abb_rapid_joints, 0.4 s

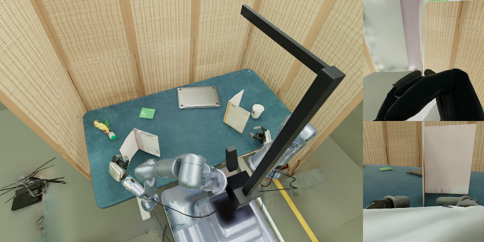R joints 13 -115 -12 -76 -38 110 52, 278 -321 80, 87 49 1, 49 -87 -2, 36, tips -10 93 117, -29 127 145, -33 74 91, -46 79 77, -59 77 63. L joints -36 -112 47 -55 -5 98 -91, 358 457 121, 76 -64 9, 64 77 0, 4, tips 3 109 96, 25 116 126, 34 86 85, 42 90 61, 54 91 47. Camera -273 363 1172, 57 -22 -80, -35 -94 1
T_ROB_R: MoveAbsJ [13.0,-114.7,-11.7,-75.6,-37.6,110.3,51.6], vmax, fine, tool0;
T_ROB_R: g_MoveTo 36.3;
T_ROB_R: Set_thumb [-10.4,93.0,116.7];
T_ROB_R: Set_index [-29.4,126.9,144.9];
T_ROB_R: Set_middle [-33.3,73.7,91.0];
T_ROB_R: Set_ring [-46.1,78.7,77.2];
T_ROB_R: Set_little [-58.6,77.3,62.9];
T_ROB_L: MoveAbsJ [-35.7,-112.0,47.2,-55.4,-4.7,98.4,-90.9], vmax, fine, tool0;
T_ROB_L: g_MoveTo 3.8;
T_ROB_L: Set_thumb [2.6,109.0,95.9];
T_ROB_L: Set_index [25.4,115.6,126.3];
T_ROB_L: Set_middle [33.6,86.0,85.2];
T_ROB_L: Set_ring [41.6,90.1,61.4];
T_ROB_L: Set_little [54.5,90.8,47.3];

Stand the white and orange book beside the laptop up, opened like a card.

T_ROB_R: g_MoveTo 43.4;
T_ROB_R: Set_thumb [-10.3,93.4,116.2];
T_ROB_R: Set_index [-29.4,126.1,144.8];
T_ROB_L: MoveAbsJ [-34.2,-113.0,47.4,-52.7,-4.5,97.2,-90.8], vmax, fine, tool0;
T_ROB_L: g_MoveTo 0.0;
T_ROB_L: Set_thumb [2.7,108.9,96.0];
